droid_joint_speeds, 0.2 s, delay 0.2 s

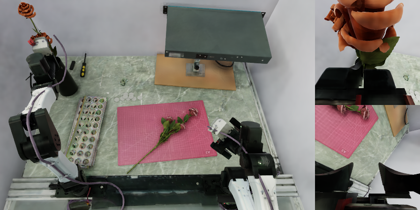R joints 0 24 34 -56 -9 -53, 164 -307 137, 70 15 -70, 63 -60 49, 86. L joints 17 97 67 22 3 0, 512 455 239, 96 25 -14, 25 -97 0, 2. Camera -170 6 949, 52 -2 -85, -2 -100 1

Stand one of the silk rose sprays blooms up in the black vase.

[0.00, 0.00, 0.00, 0.00, 0.00, 0.00, 0.00, 0.00, 0.00, 0.02, -0.04, -0.01, 0.01, 1.00]
